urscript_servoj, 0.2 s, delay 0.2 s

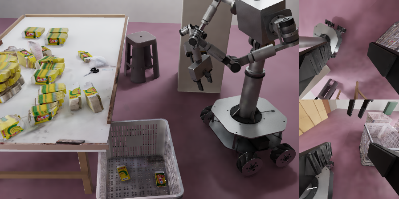R joints 141 -89 -92 -89 56 73 -44, 512 38 236, 15 86 -49, 98 -18 -1, 72. L joints 4 91 -88 -60 -24 140 -154, 586 283 230, -32 5 -95, 87 42 -27, 72. Base. Camera 1371 1651 1178, -25 -79 -56, -95 31 0
servoj([2.4540, -1.5562, -1.6134, -1.5557, 0.9702, 1.2754, -0.7674]) # right
rq_move(0) # right
servoj([0.0707, 1.5853, -1.5428, -1.0394, -0.4166, 2.4356, -2.6904]) # left
rq_move(1) # left
set_base([0.000, 0.000, 0.0000])

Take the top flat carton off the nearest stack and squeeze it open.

set_base([0.020, -0.005, -0.0062])
